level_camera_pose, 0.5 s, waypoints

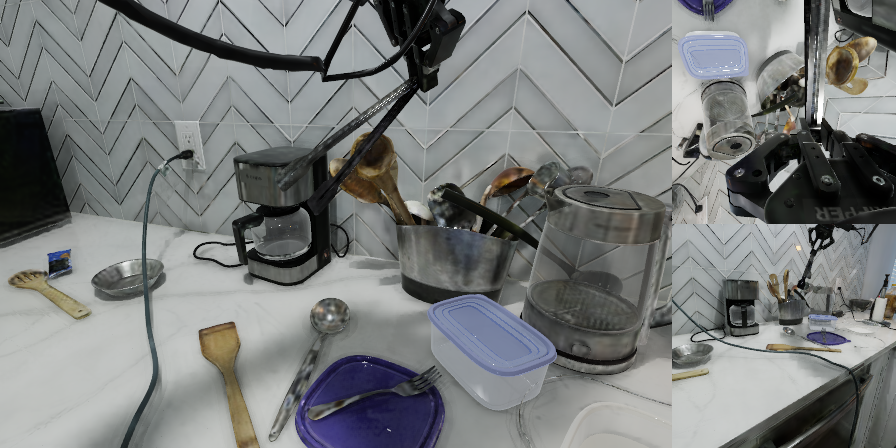R 105 4 495, 26 84 48, -43 -35 83, 18. Camera 399, -1 36 93, 100 2 0
R526501374526584548457465583018

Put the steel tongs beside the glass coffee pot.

R490540381493596528505472596000
